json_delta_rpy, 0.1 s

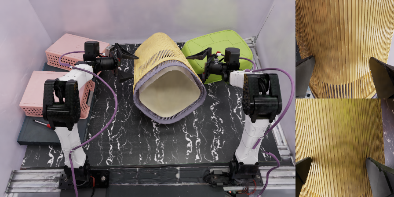R 460 -148 148, 45 86 -26, -42 -6 -91, 92. L 438 101 187, 31 -90 -31, 32 -21 92, 92. Camera -193 23 952, 52 2 -85, -1 -100 -3

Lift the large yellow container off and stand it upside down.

{"right": {"rotation": {"roll": 0.2, "pitch": 0.2, "yaw": -0.1}}}
